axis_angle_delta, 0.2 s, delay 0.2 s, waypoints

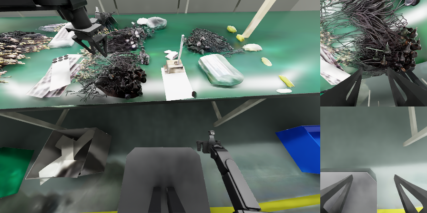R 317 -282 -317, 49 0 -87, 0 -100 0, 99. L 609 291 136, 0 1 -100, -32 -95 -1, 59. Base. Camera 217 26 351, 50 0 -86, 0 -100 0

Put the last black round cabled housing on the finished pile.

right position: 0.0 0.0 0.0; rotation: 0.40 -0.90 0.19 0.4
left position: -0.1 -0.3 0.1; rotation: -0.52 0.65 -0.56 0.7; gripper: 6.0
